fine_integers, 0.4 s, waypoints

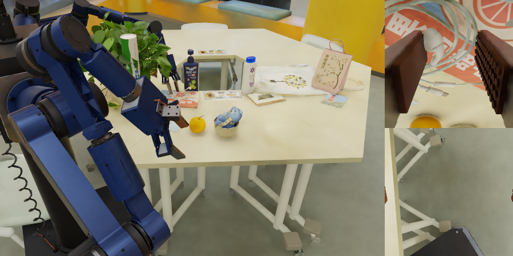R 238 -506 383, 56 -1 -83, -52 -78 -35, 75. L 590 286 60, 4 -46 -89, 100 9 0, 32. Camera -9 -998 802, 40 72 -57, 87 -49 0
23830,-50565,38264,-26703,9484,-8287,7540,58976,28615,5998,18572,20289,-4547,3222

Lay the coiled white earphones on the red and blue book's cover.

23837,-50560,38276,-26697,9480,-8293,7540,59357,29039,4257,18552,20239,-4502,2186
